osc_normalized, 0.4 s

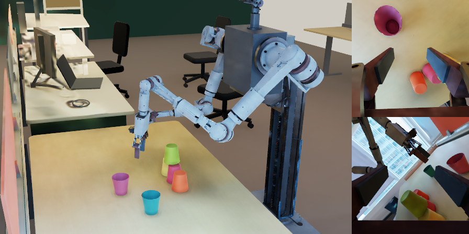R 477 -112 225, 23 97 6, 67 -11 -73, 76. L 565 63 182, 6 -15 -99, -57 -81 8, 57. Camera 982 1678 954, -32 -88 -34, -94 34 0

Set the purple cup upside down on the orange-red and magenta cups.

[0.000, 0.000, 0.000, 0.000, 0.000, 0.000, -0.99, 0.511, 0.199, -0.286, -0.093, -0.041, 0.133, -0.15]
